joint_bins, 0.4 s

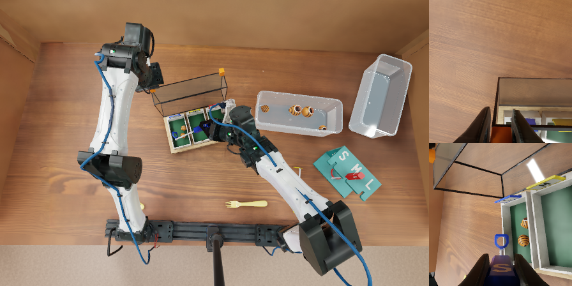R joints 30 98 59 1 -28 47, 361 45 158, 37 75 -55, 12 -62 -77, 18. L joints -5 131 138 -82 -6 -20, 491 231 188, 25 8 -96, 29 -96 -1, 16. Camera 156 9 862, 20 0 -98, 4 -100 0

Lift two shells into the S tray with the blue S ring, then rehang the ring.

108 154 99 205 88 172 6 128 128 128 128 128 128 29
